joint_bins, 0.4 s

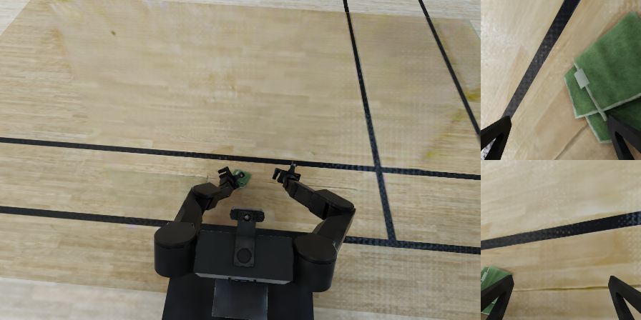R joints -45 30 86 -65 -101 -25 -8, 550 -196 152, 76 14 -63, -4 -96 -27, 99. L joints 42 -3 -112 25 51 24 -7, 551 114 52, 77 -3 -64, -55 -54 -63, 99. Camera -117 9 1459, 48 3 -88, 9 -100 1

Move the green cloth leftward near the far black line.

128 128 128 128 128 128 128 253 128 128 128 128 128 128 128 252
